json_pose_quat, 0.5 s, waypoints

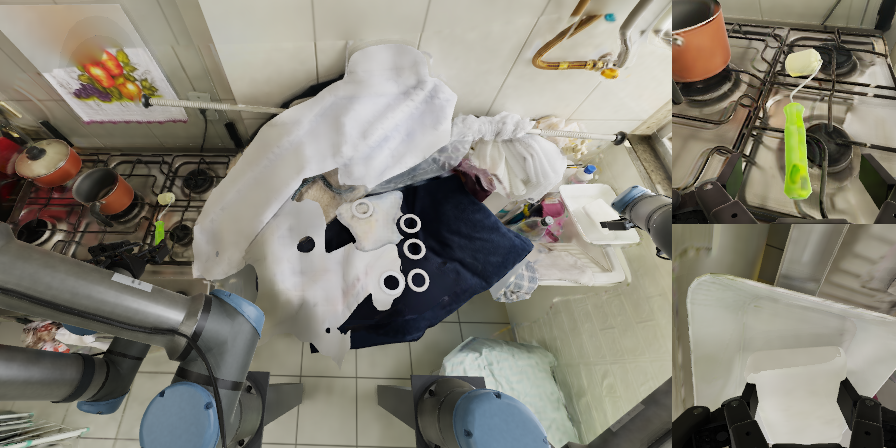R 538 -876 51, 41 10 -91, -31 95 -4, 62. L 411 573 109, 80 16 -58, 20 -98 0, 88. Camera 68 -1 901, 47 2 -88, 2 -100 -1
{"right": {"position": [0.538, -0.876, 0.051], "rotation": [0.215, -0.159, 0.964, 0.014], "gripper": 0.062}, "left": {"position": [0.411, 0.573, 0.109], "rotation": [0.046, -0.883, -0.089, -0.458], "gripper": 0.088}}

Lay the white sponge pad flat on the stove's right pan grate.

{"right": {"position": [0.502, -0.796, 0.199], "rotation": [0.172, -0.274, 0.946, 0.026], "gripper": 0.021}}
